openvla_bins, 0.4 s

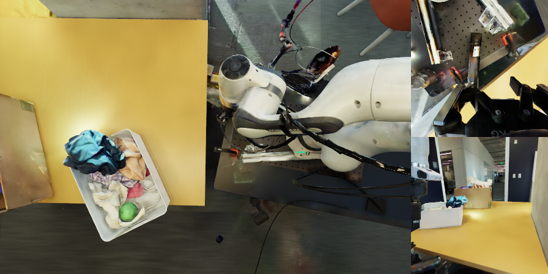R 101 -91 899, 8 23 97, -65 75 -12, 70. Camera 1122, 0 -7 -100

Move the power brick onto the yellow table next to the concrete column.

143 126 156 129 134 137 203
